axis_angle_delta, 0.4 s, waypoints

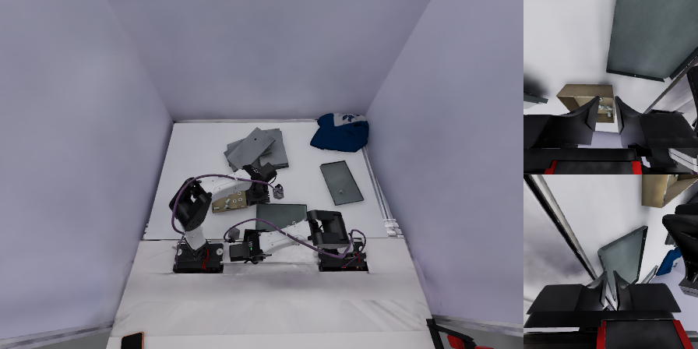R 74 29 38, 61 5 -79, 79 -15 60, 14. L 215 84 67, 6 -9 -99, -99 -13 -5, 34. Camera -167 40 969, 50 -1 -87, -1 -100 0

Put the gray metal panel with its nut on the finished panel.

right position: 0.3 -2.2 2.0; rotation: 0.24 0.90 0.36 11.7; gripper: 1.9
left position: 3.0 7.3 0.0; rotation: -0.29 -0.06 0.96 15.0; gripper: 3.4
